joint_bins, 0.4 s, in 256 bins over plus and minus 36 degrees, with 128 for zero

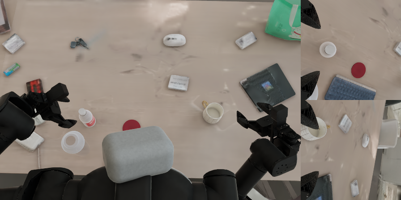R joints 4 -8 -46 -128 31 47 92, 383 -442 200, 75 32 -58, 39 -92 0, 92. L joints 23 76 27 -140 34 64 -53, 343 289 208, 19 -41 -89, -91 -42 0, 92. Camera 11 -37 1274, 34 0 -94, 2 -100 0

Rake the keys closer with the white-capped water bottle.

128 128 128 128 128 128 128 255 104 140 90 137 151 119 159 153
